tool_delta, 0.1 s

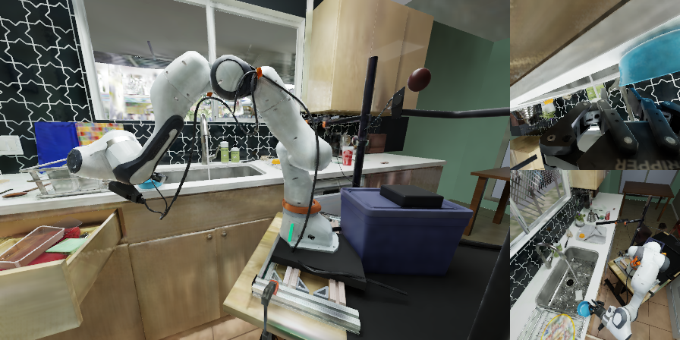R -436 211 775, 17 38 91, -91 -29 29, 36. Camera 266, 0 22 97, 100 0 0

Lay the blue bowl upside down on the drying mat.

R513504506499503502501
